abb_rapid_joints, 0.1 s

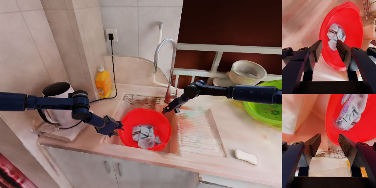R joints -11 67 -53 -80 -37 9, 701 -171 230, 37 36 -85, -53 84 12, 43. L joints 12 52 -89 115 -40 67, 530 132 232, 44 -31 -84, 44 -74 50, 35. Torso joints 149. Base. Camera 15 -1 868, 81 1 -58, 0 -100 -1
T_ROB_R: MoveAbsJ [-11.2,66.6,-53.3,-79.6,-37.2,8.8], vmax, fine, tool0;
T_ROB_R: g_MoveTo 42.9;
T_ROB_L: MoveAbsJ [12.0,52.5,-88.8,115.4,-40.1,67.2], vmax, fine, tool0;
T_ROB_L: g_MoveTo 35.1;
Set_torso [149.1];
Set_base [0.0,0.0,0.0];

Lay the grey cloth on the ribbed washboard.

T_ROB_R: MoveAbsJ [-10.1,65.5,-54.8,-80.0,-38.0,10.4], vmax, fine, tool0;
T_ROB_R: g_MoveTo 73.5;
T_ROB_L: MoveAbsJ [10.6,51.5,-89.7,113.8,-40.9,67.9], vmax, fine, tool0;
T_ROB_L: g_MoveTo 45.1;
Set_base [-0.1,0.0,0.0];
